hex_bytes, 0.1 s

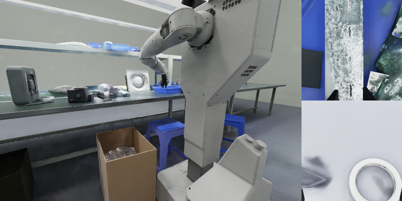R 111 -390 1701, -48 54 69, 82 0 57, 89. L 165 158 1490, 10 90 43, 96 3 -29, 22. Camera 206, 0 20 98, 100 0 0

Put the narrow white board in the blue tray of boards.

80080080080080080000C7F67F882180B80180BE18
